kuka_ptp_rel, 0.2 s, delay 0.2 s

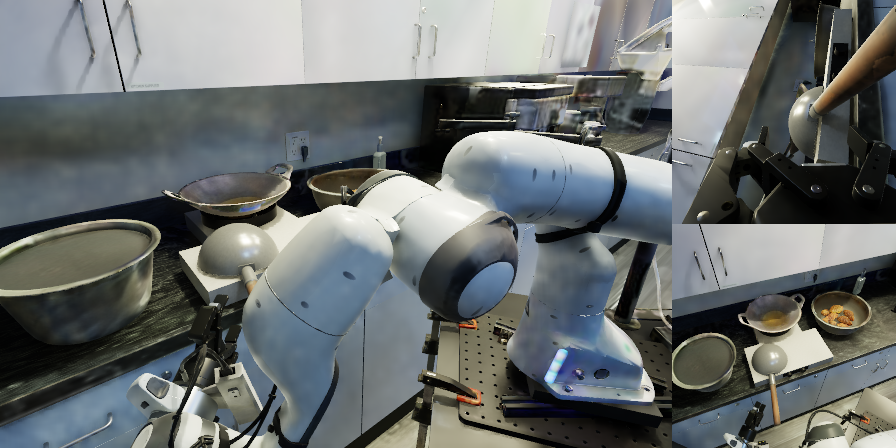R joints 45 77 -9 -65 -68 64 46, 586 134 78, 14 -95 27, -1 -27 -96, 88. Camera 226 611 505, 27 -87 -40, -96 -29 -1

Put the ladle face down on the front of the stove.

PTP_REL {A1 0.07, A2 0.01, A3 -0.11, A4 -0.01, A5 0.12, A6 0.06, A7 -0.02}
GRIP(87.3)
